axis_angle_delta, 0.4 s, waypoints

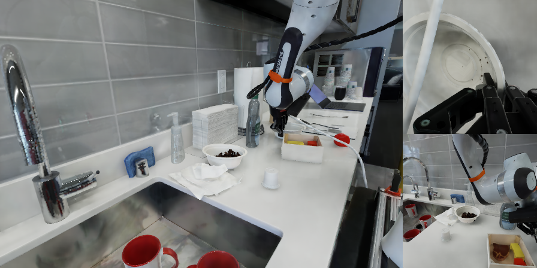R 448 -455 34, 0 -40 -92, 5 92 -40, 8. Camera 108 462 338, 64 -71 -31, -75 -66 -4

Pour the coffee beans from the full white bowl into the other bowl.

position: -0.2 -0.1 0.1; rotation: -0.98 -0.14 0.11 1.1; gripper: 0.8
